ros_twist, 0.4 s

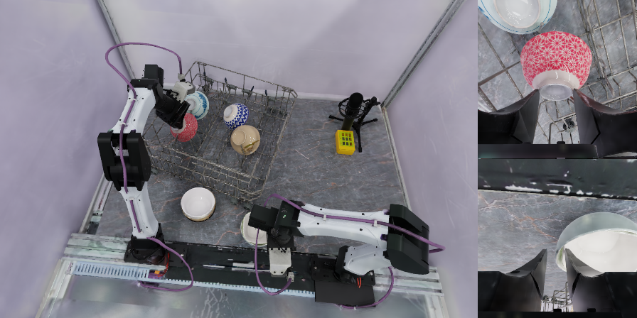R 94 -84 65, 0 -2 -100, -7 100 -2, 27. L 451 306 142, 38 -31 -87, -62 -78 0, 48. Camera -161 27 940, 51 4 -86, 9 -100 1

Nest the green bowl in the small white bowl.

right_twist: {linear: {x: 0.002, y: 0.005, z: 0.030}, angular: {x: -0.11, y: 0.00, z: 0.00}}
right_gripper: {position: 0.027}
left_twist: {linear: {x: 0.000, y: 0.000, z: 0.000}, angular: {x: 0.00, y: 0.00, z: 0.00}}
left_gripper: {position: 0.004}
